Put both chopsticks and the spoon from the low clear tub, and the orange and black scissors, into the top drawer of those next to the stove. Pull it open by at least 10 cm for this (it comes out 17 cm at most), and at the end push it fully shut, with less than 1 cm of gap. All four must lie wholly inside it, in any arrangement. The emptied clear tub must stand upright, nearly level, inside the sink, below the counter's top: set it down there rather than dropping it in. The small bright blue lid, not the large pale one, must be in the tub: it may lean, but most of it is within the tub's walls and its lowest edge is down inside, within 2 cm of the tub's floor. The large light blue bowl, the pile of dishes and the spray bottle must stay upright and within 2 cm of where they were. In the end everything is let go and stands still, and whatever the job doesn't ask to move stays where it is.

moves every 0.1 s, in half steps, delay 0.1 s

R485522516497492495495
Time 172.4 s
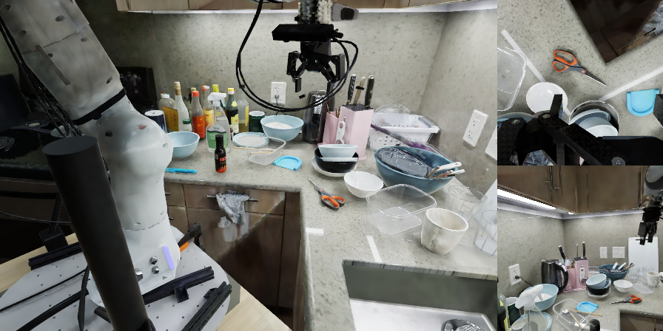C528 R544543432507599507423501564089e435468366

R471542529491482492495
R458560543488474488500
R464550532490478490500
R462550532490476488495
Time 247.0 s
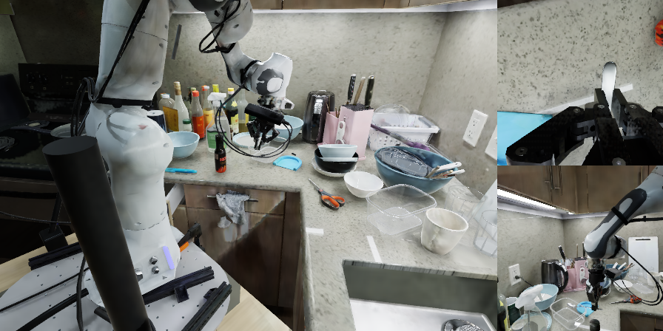C528 R508609494477597505408477533012e467479408

R474474453506494499490
R476474453506494499490
R477474459506496499490
R480476464506496501490
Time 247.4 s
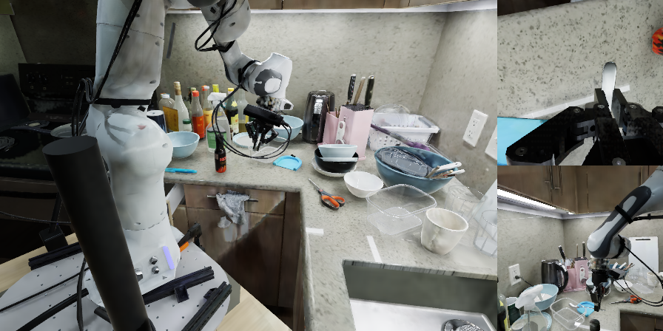C528 R507608491477597506408476531012e465478406

R483476469
R485478471
R484478473
R484478473
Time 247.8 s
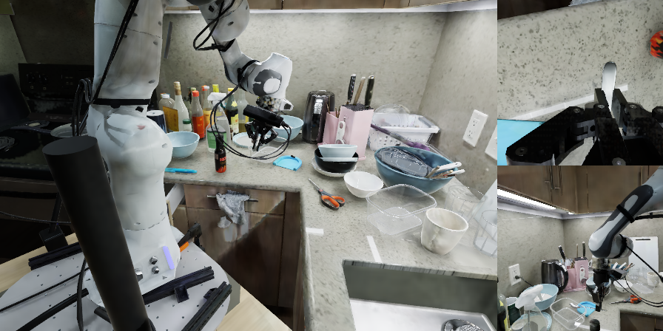C528 R506608490476597507408475530012e464477405

R486478475
R491480482
R494486489
R497494495
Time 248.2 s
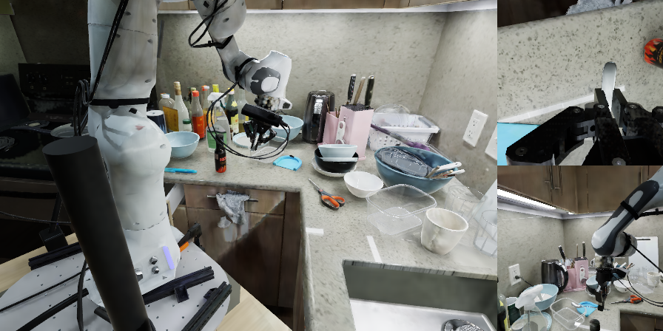C528 R505606487476597508408475529012e462475403

hold
R501504504
R503506507
R505504507
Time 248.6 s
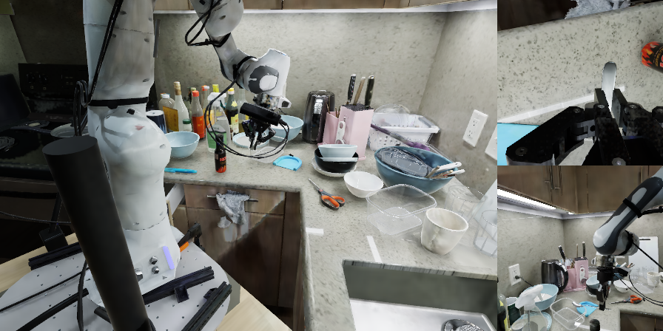C528 R504605486477597508407475529012e461474401

R505504507
R503504507
R503504507
R503504507
R503504507
R503502507
R503502507
R503500505
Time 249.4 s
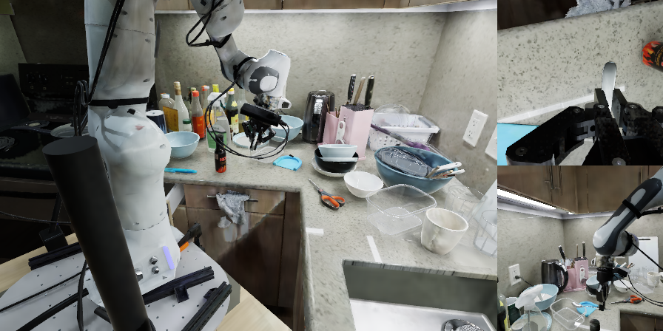C528 R504605487477597508408475529012e461474402

hold
hold
hold
hold
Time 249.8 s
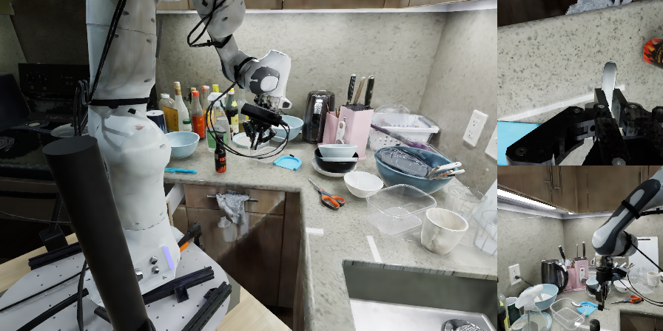C528 R505605487476597508408475529012e462475402

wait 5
R487496469502498500490
R475492443504494499490
R464488417506492499490
R468484417507494497490
R463476410505494495490
R460472406504494490490
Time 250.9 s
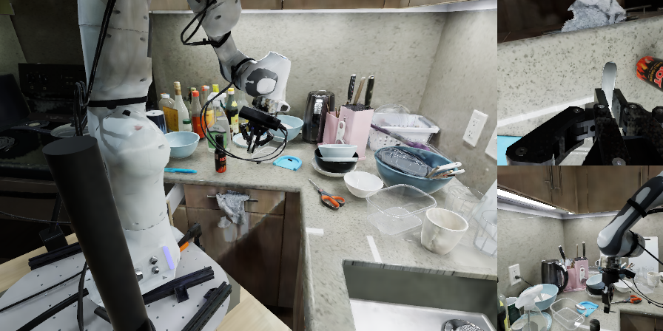C528 R501605480474596509407472525012e458473398

R455472399502492490490
R462476414502494490490
R459476412498494487490
R455476409497494485490
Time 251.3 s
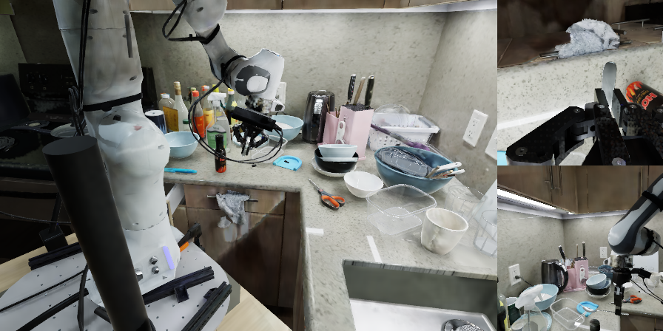C528 R496603470475597508406474522012e449469391

R448474402493492484490
R454478415493494484490
R446478415487492481490
R440482414483492479490
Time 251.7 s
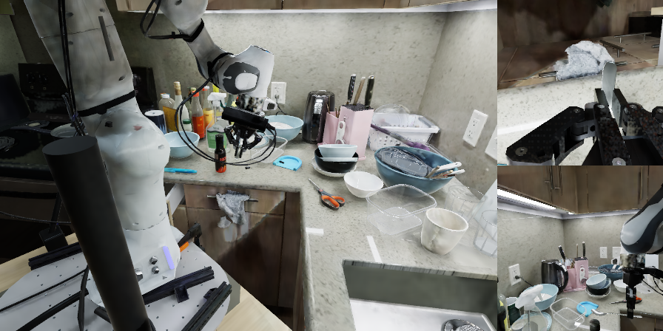C528 R490601460479598505404479520012e439467384

R431482409478492476490
R444486423481494478490
R439492428480494476490
R435498430476494474490
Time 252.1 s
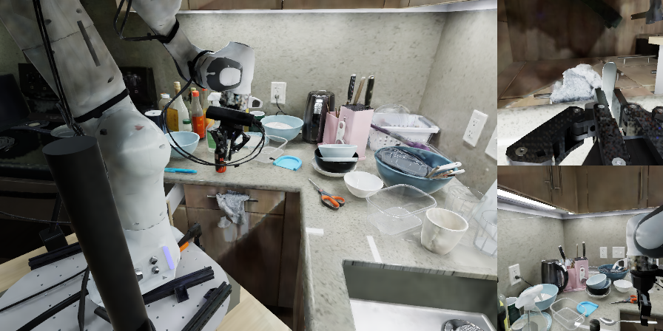C528 R481599451486599496402487516012e429468376

R429504431472494473490
R424514438471492471490
R422520446473492471490
R423526452473492471490
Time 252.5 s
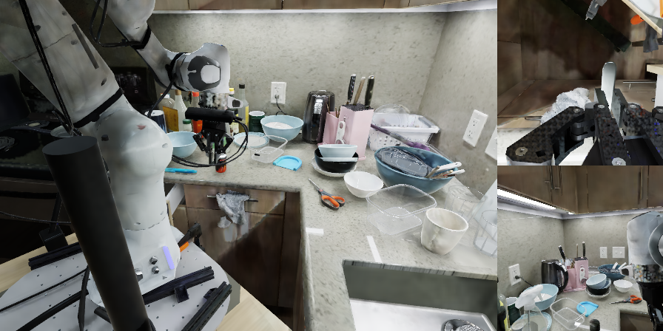C528 R471600445494599484401496512012e421469372

R450518463480494476490
R451522469479494478490
R448528475479494480490
R435538478477492480490
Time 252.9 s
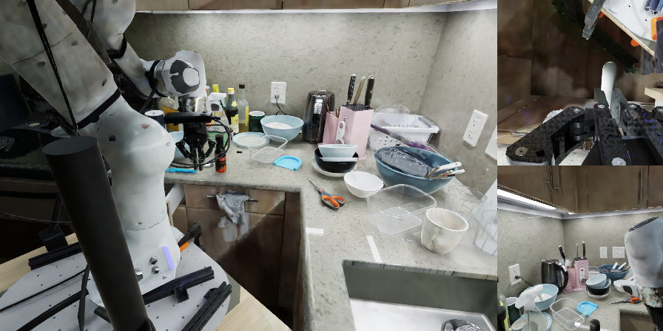C528 R459604441505596472400507506012e417470370

R446534484481494482490
R441536492482494487490
R435538499481496491490
R424544503479496492490
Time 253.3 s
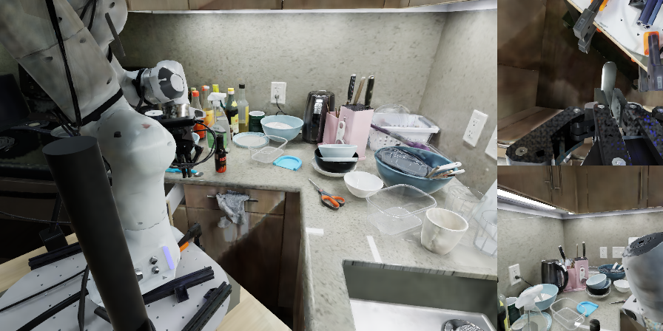C528 R450609438514592464401515501012e417470374

R437536503481496495490
R434538507482498499490
R432540508483498503490
R423544509483500505490
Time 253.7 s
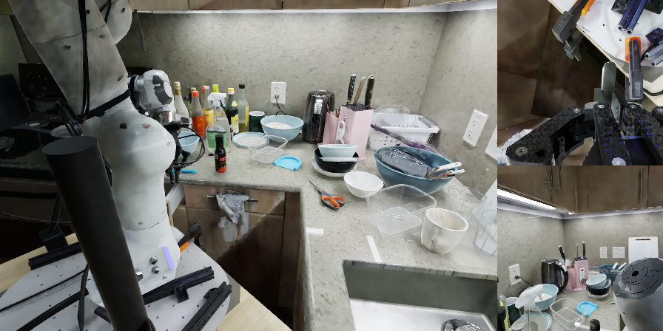C528 R439615438518589457402517495012e424469384

R440536508485500503490
R434538509488502510490
R427540510489504516490
R425540511489504518490
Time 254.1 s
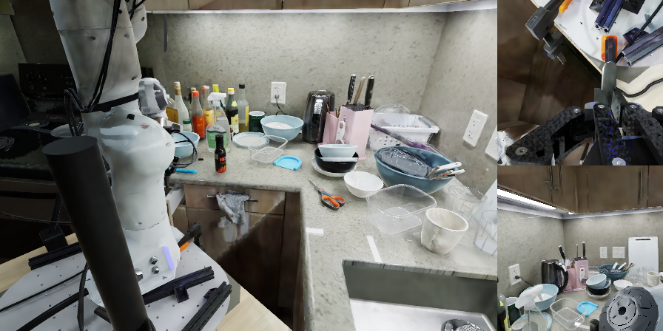C528 R431619439517586453401515493012e433469395

R418546518494506525490
R411552523496508532490
R432544519499506526490
R445544525504510525490
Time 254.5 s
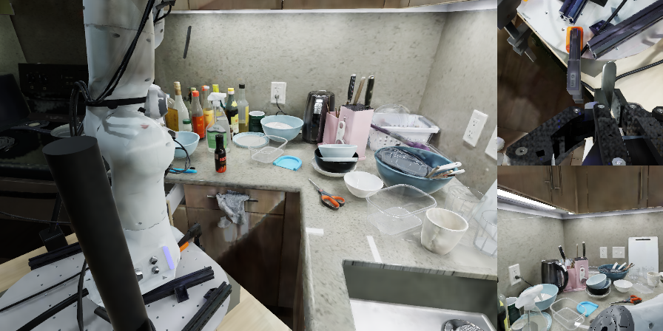C528 R418625441504586449400501494012e445473407

R454544533505512527490
R466548545512514526490
R473550552513516529490
R484550556516518525490
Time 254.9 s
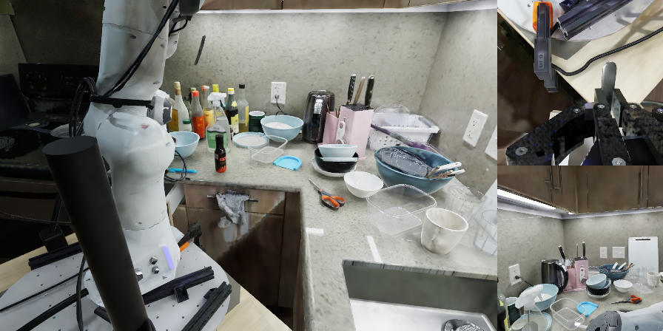C528 R412631446490587453401488500012e453478414

R494550560516520523490
R497548562517522519490
R499548563518522515490
R496544560519522509490
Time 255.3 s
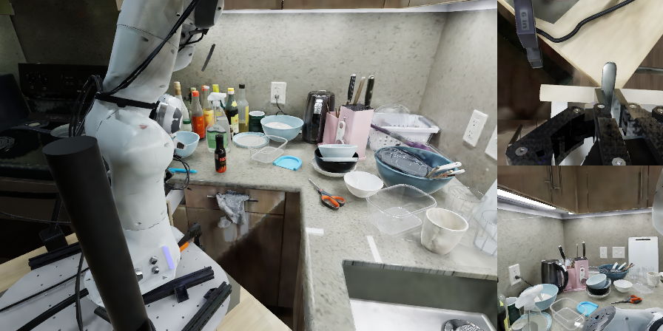C528 R411637455476589462403478509012e461483419

R492542556519522505490
R484536546520522500490
R477532541521524496490
R464528530520524491490
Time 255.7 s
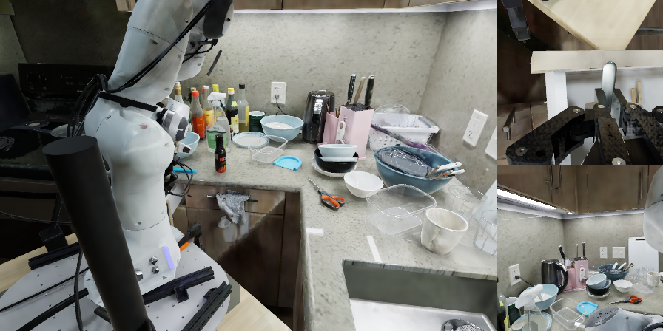C528 R410642464468591475406472518012e465488423

R456526519520524487490
R446526509522522488490
R440526504524520488490
R433530498528514491490
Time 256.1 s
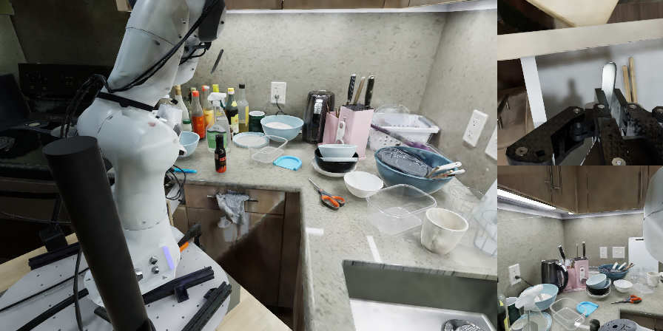C528 R404646469469594488407473527012e459490428

R431532498530508493490
R450524493523504496490
R458528495521500498490
R470530499518496499490
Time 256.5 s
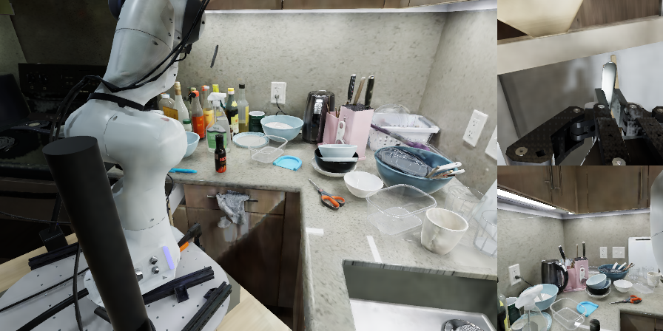C528 R395650470472596501408473527012e447492434

R476534500516496499490
R480528497513496498490
R484528501511494498490
R489526506509494497490
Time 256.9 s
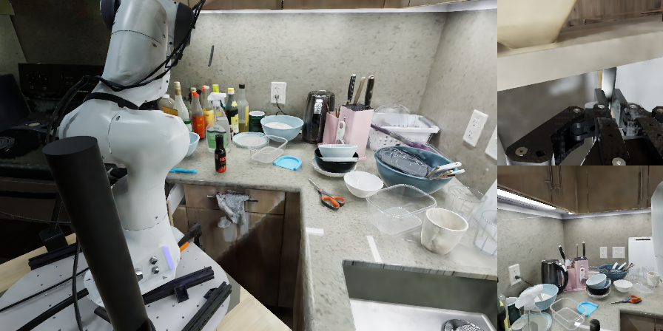C528 R391655470472596508407471522012e440496438

R492524509507492497490
R495524507507492497490
R495522507507492497490
R495522505507492497490
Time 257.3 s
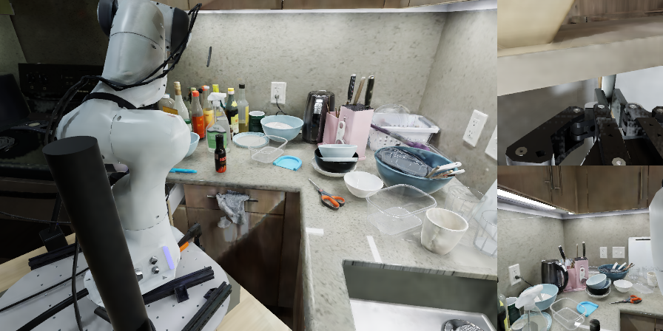C528 R390658471473596509406472519012e437499440

R493522505507490497490
R493518503506492499490
R495512503506496499490
R498508502
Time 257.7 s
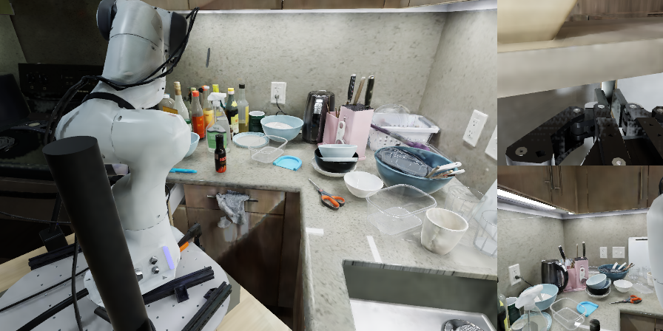C528 R389661471474596509405472515012e435501442

hold
hold
hold
hold
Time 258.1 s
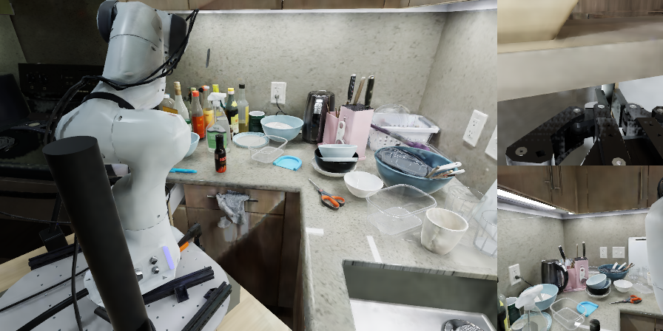C528 R389661472474596510405472515012e434502442

hold
hold
hold
hold
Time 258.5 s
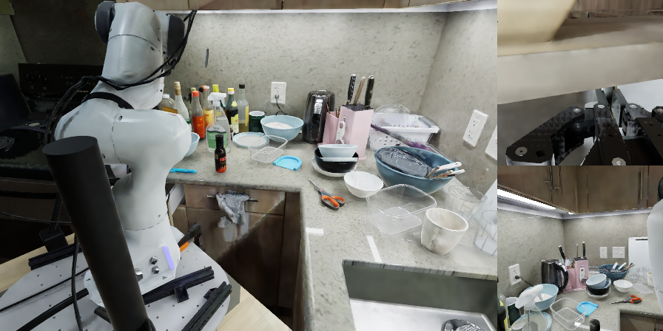C528 R389662472474596511405472514012e433503443

hold
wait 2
R500498498500500500514
R500498498500500500512
R500498498500500500512
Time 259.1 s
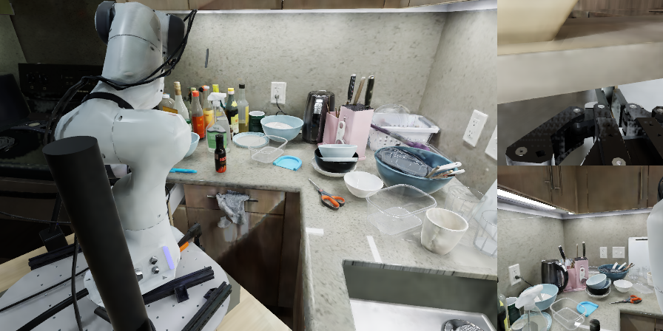C528 R389662472474596511405472514017e433503443

R501498496
R501498496
hold
hold
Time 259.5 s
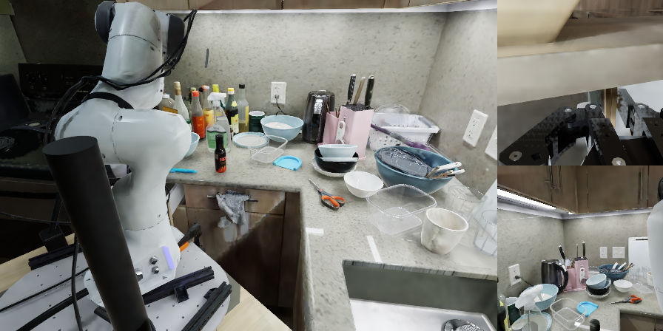C528 R389662471474596511405472514025e433502442

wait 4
R507468497
R515440495
R526414492496500497500
R535400488493502493500
R549396488490502488500
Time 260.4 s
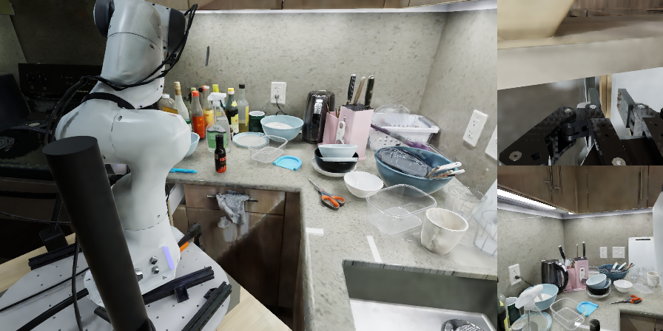C528 R390656471474596512405472514025e435498439

R555396487489504484500
R565400489489506484500
R571404488489508482500
R585410490491508482500
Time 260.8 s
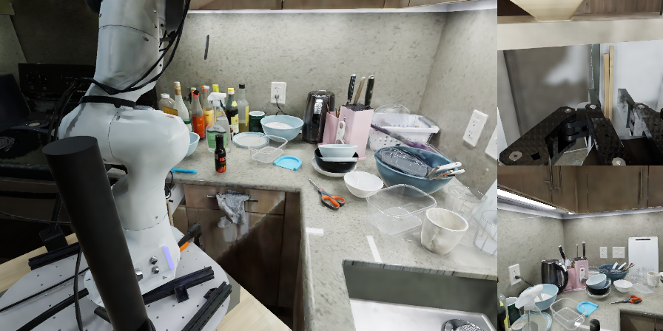C528 R396643471479597508404478515025e439485426

R595414492491508480500
R601422493493506481500
R603428492495504483500
R591440492495502485500
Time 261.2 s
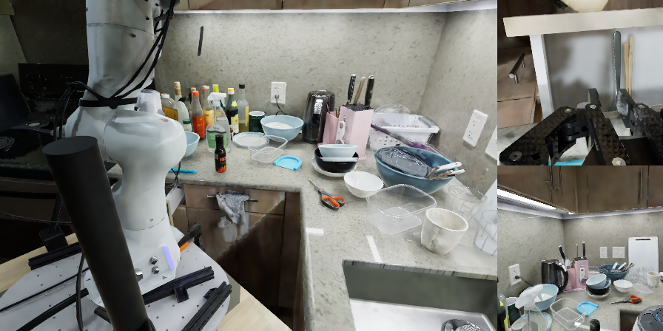C528 R408632472486599505403486519025e441476412

R589446491497502485500
R591450492496500487500
R593452492496500487500
R597454493496500489500
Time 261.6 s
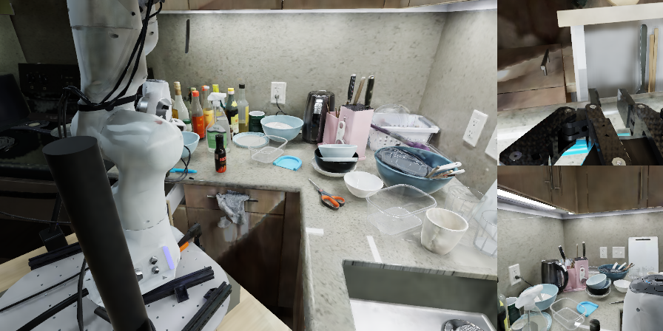C528 R419626471491600504403490521025e439471402

R600456495496500489500
R602456496496502489500
R580466496497502491500
R580468496497502493505
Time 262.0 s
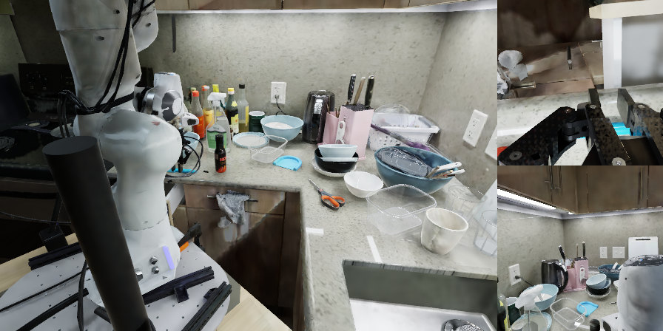C528 R434621471496600503402495522025e436469394

R582468494497500493505
R594468494497500493500
R580472496497500493500
R584472498497502493500
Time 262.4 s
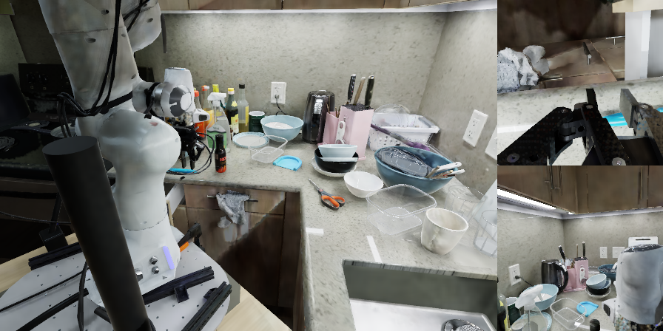C528 R445617470498600503403498523030e435468390

R587472499495502493500
R599470501495500493500
R582474504495500493500
R586474509497500493500
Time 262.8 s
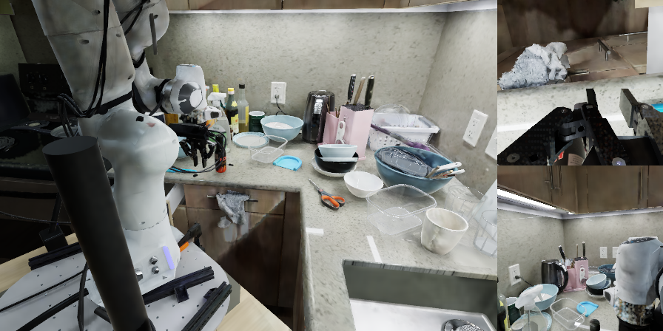C528 R457615469501600502403500524030e436468388

R589476512497500493500
R599474513497502493500
R583478513497502495500
R587480515495502495505
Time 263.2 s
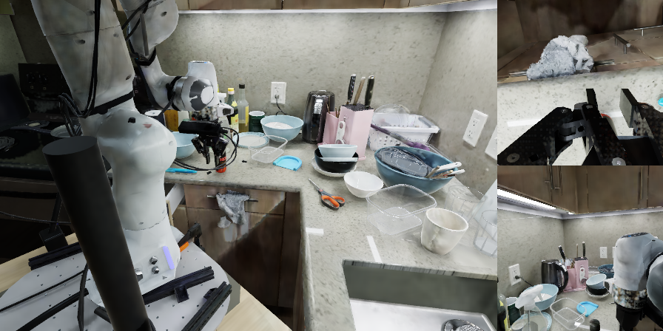C528 R468613470504600503403503526030e437468388

R590482518495502495505
R600484522495502495500
R584490519
R587496523496504497500
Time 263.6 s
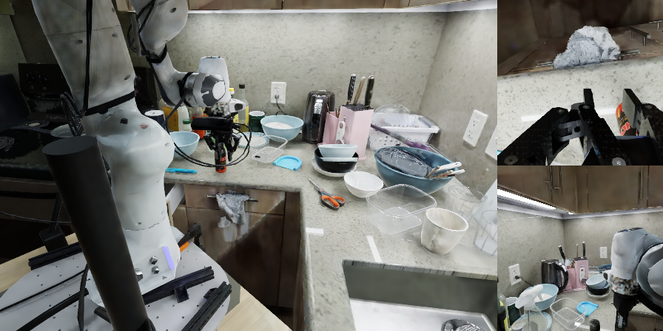C528 R480609471507600503404506528035e439468389

R591498526
R602496530496506497500
R587498525496504497500
R591502528496506497500
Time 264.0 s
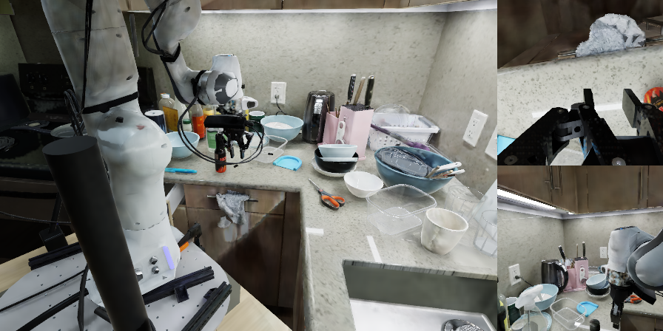C528 R491608473509600504405507530035e444469391

R594504531496506497500
R603502536499508496500
R588504532496508497500
R589506534498510498500
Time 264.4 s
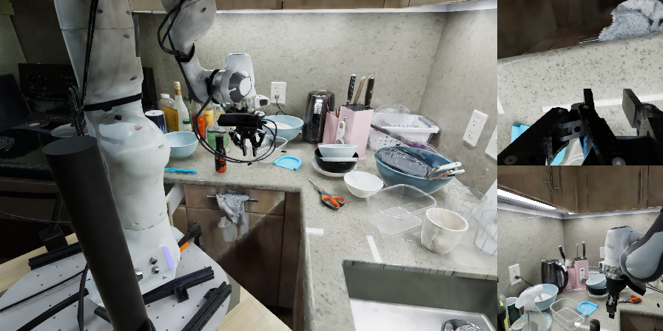C528 R503607476511599505406509532035e450470394

R593510537499510496500
R603510540499512496500
R589510536499510496500
R591514538499512496500
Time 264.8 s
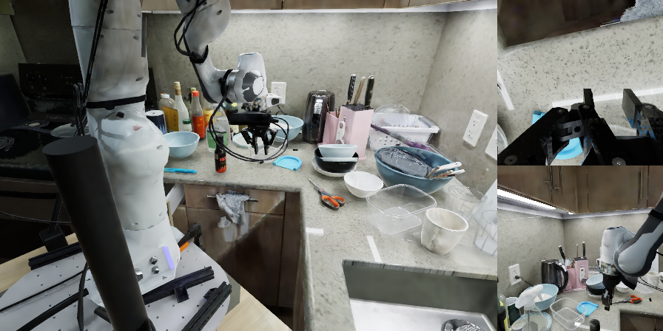C528 R514607480513599506407510535035e456472397

R594516543499512496500
R604518547501514494500
R588516540499512496500
R590524542501512496500
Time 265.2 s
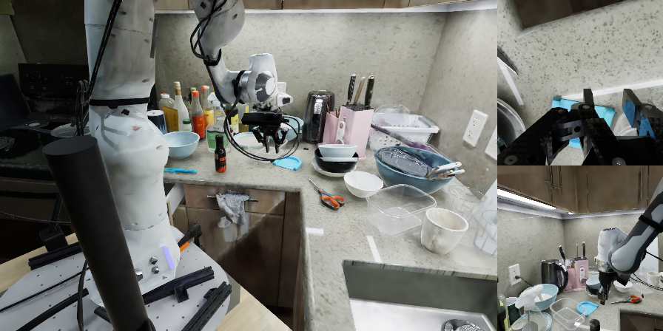C528 R523608484515599507408511538035e462474401

R594528545501514496500
R597530547501516494500
R588530542501514494500
R575538537501514494500
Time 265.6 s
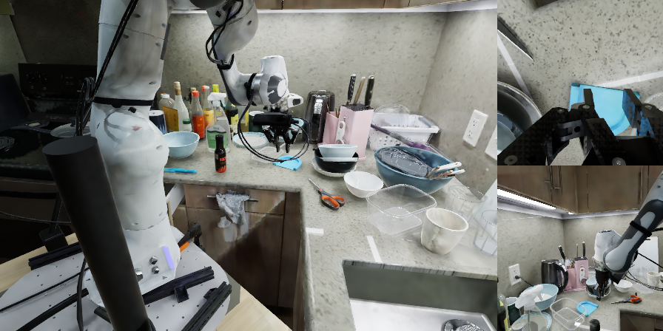C528 R535610489517598508411512544035e469479405

R561542535503512494500
R553544532503512494500
R548540529503510494500
R545536524503510494500
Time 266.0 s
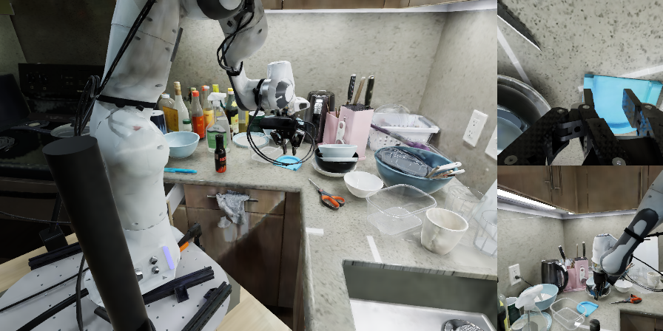C528 R541614492519598509413512548035e475483409

R539530521501508494500
R537526521501508494500
R535524518501508494500
R533524518501508494500
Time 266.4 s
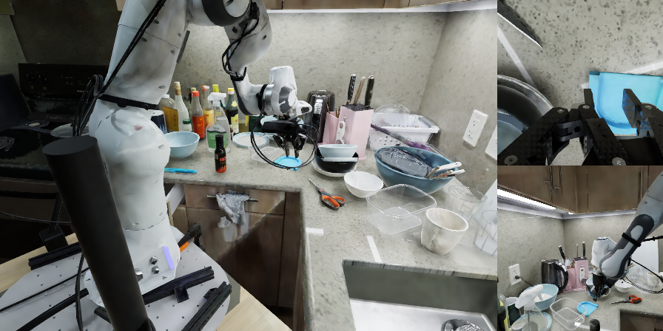C528 R544618494520598509415512551035e477486411

R533524518501506494500
R530520515501506494500
R526516513501504496500
R523512510
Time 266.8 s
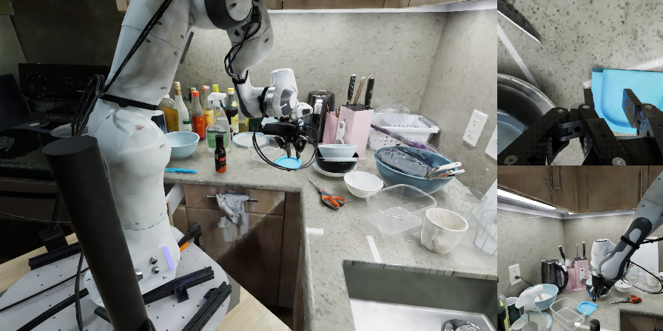C528 R546619495521597510416512552035e478487413

R523510510
R521510508
R521510508
R517510507
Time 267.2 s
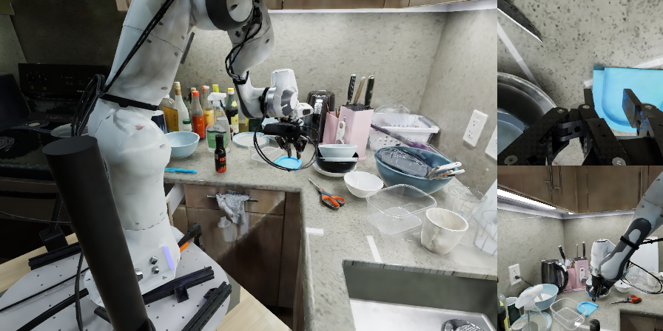C528 R547620496521597510416513553035e479488413

R513508506
R508506503
hold
hold
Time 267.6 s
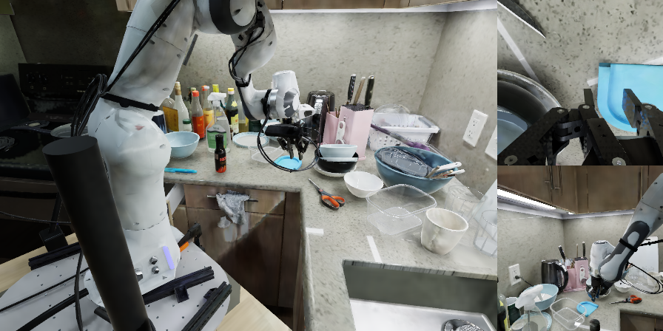C528 R549621496522597510417513554035e480489414

R498496500
R496496497
R496496497
R496496497
R497496495
R499496496
R499496496
R497496495
R496496497
R496496497
R505516505496502499500
R514536515492504499500
R516550515490504500500
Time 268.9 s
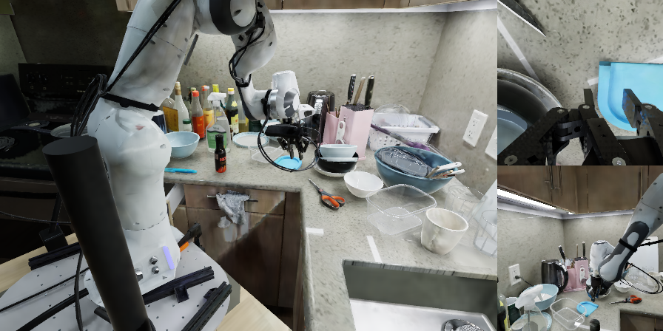C528 R549621497522597510417514554035e480490415

R519560518491502503500
R519560518493502503500
R520554514
R518544511
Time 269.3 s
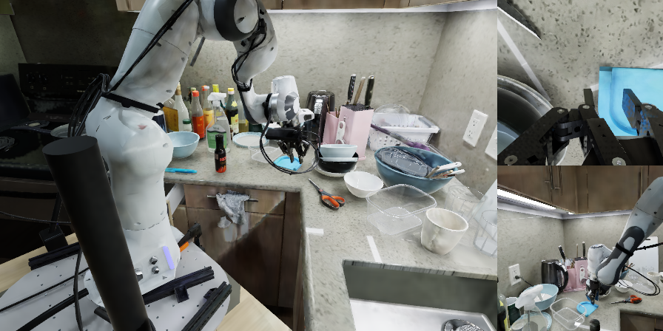C528 R550627497522597506418515554035e482493418

R514532511
R512524510498500502466
R510518510498500502466
R508516510498500502469
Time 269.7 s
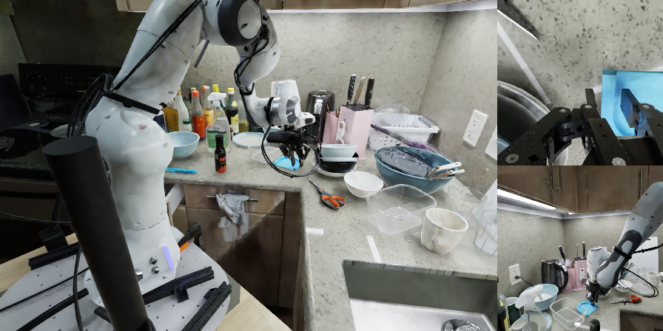C528 R551630498522597505418516555027e483496420

R507516507498500502479
R507516507500500502488
R505514507
R503514505
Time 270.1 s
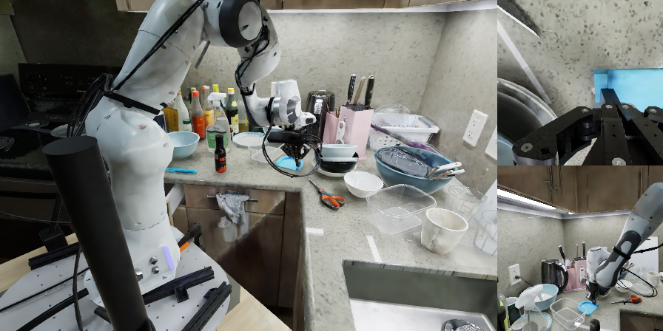C528 R552630498522597505418516555001e483496420

R500514502
R498514500
R496514499
R496514499
